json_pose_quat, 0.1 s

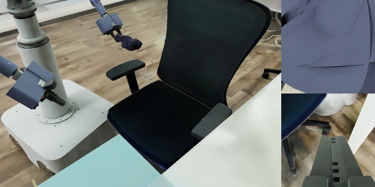R 361 -228 853, 58 40 -71, 58 -82 1, 0. L 43 423 741, 70 -5 -71, -7 -100 0, 43. Camera 906 -510 1353, -46 62 -64, 80 60 0
{"right": {"position": [0.361, -0.228, 0.853], "rotation": [0.112, -0.880, -0.283, -0.366], "gripper": 0.000}, "left": {"position": [0.043, 0.423, 0.741], "rotation": [0.012, 0.924, -0.034, 0.382], "gripper": 0.043}}

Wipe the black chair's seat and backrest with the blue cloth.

{"right": {"position": [0.360, -0.216, 0.850], "rotation": [0.115, -0.878, -0.288, -0.365]}, "left": {"position": [0.045, 0.424, 0.740], "rotation": [0.010, 0.923, -0.037, 0.383], "gripper": 0.030}}
